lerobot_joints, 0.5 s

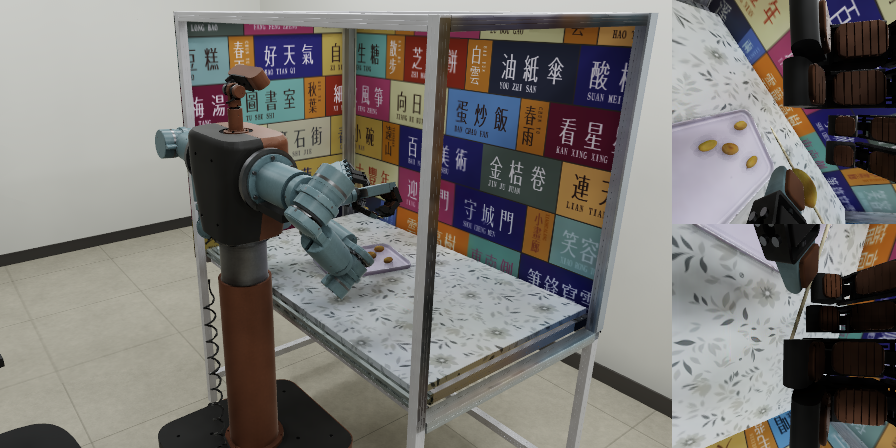R joints 133 -105 5 83 -51 -95 -120, 437 -106 227, 10 -20 -97, -88 44 -18, 4, tips -66 -82 97, -68 -95 101, -43 -100 95, -14 -81 62, 5 -92 52. L joints -86 -103 -64 97 -127 -20 -18, 463 49 248, 55 -2 -84, 81 -22 54, 39, tips -72 77 105, -76 124 112, -54 138 112, -12 83 62, 8 92 53. Camera -723 -1440 851, 56 76 -34, 81 -59 0
{"right_j1.pos": 132.7, "right_j2.pos": -105.4, "right_j3.pos": 5.5, "right_j4.pos": 83.0, "right_j5.pos": -50.7, "right_j6.pos": -94.9, "right_j7.pos": -119.6, "right_grip.pos": 3, "right_thumb_x.pos": -65.9, "right_thumb_y.pos": -82.0, "right_thumb_z.pos": 96.6, "right_index_x.pos": -67.5, "right_index_y.pos": -95.5, "right_index_z.pos": 101.0, "right_middle_x.pos": -43.4, "right_middle_y.pos": -100.3, "right_middle_z.pos": 95.1, "right_ring_x.pos": -14.1, "right_ring_y.pos": -81.4, "right_ring_z.pos": 61.7, "right_little_x.pos": 5.5, "right_little_y.pos": -91.6, "right_little_z.pos": 52.2, "left_j1.pos": -85.9, "left_j2.pos": -102.9, "left_j3.pos": -64.3, "left_j4.pos": 96.8, "left_j5.pos": -126.8, "left_j6.pos": -20.0, "left_j7.pos": -18.5, "left_grip.pos": 26, "left_thumb_x.pos": -72.5, "left_thumb_y.pos": 76.7, "left_thumb_z.pos": 105.4, "left_index_x.pos": -75.7, "left_index_y.pos": 123.9, "left_index_z.pos": 111.6, "left_middle_x.pos": -54.1, "left_middle_y.pos": 138.5, "left_middle_z.pos": 111.5, "left_ring_x.pos": -12.1, "left_ring_y.pos": 82.6, "left_ring_z.pos": 61.6, "left_little_x.pos": 8.3, "left_little_y.pos": 91.6, "left_little_z.pos": 52.6}

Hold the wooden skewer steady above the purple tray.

{"right_j1.pos": 126.8, "right_j2.pos": -91.0, "right_j3.pos": 5.7, "right_j4.pos": 105.1, "right_j5.pos": -55.9, "right_j6.pos": -98.4, "right_j7.pos": -126.4, "right_grip.pos": 1, "right_thumb_x.pos": -66.2, "right_thumb_y.pos": -82.0, "right_thumb_z.pos": 96.7, "right_index_x.pos": -67.5, "right_index_y.pos": -95.4, "right_index_z.pos": 100.9, "right_middle_x.pos": -43.5, "right_middle_y.pos": -100.6, "right_middle_z.pos": 95.4, "right_ring_x.pos": -14.1, "right_ring_y.pos": -81.4, "right_ring_z.pos": 61.7, "right_little_x.pos": 5.5, "right_little_y.pos": -91.9, "right_little_z.pos": 52.8, "left_j1.pos": -85.9, "left_j2.pos": -102.9, "left_j3.pos": -64.3, "left_j4.pos": 96.8, "left_j5.pos": -126.8, "left_j6.pos": -20.0, "left_j7.pos": -18.5, "left_grip.pos": 29, "left_thumb_x.pos": -72.4, "left_thumb_y.pos": 76.7, "left_thumb_z.pos": 105.4, "left_index_x.pos": -75.5, "left_index_y.pos": 123.5, "left_index_z.pos": 111.5, "left_middle_x.pos": -54.0, "left_middle_y.pos": 138.1, "left_middle_z.pos": 111.5, "left_ring_x.pos": -12.1, "left_ring_y.pos": 82.3, "left_ring_z.pos": 61.0, "left_little_x.pos": 8.3, "left_little_y.pos": 91.7, "left_little_z.pos": 52.9}
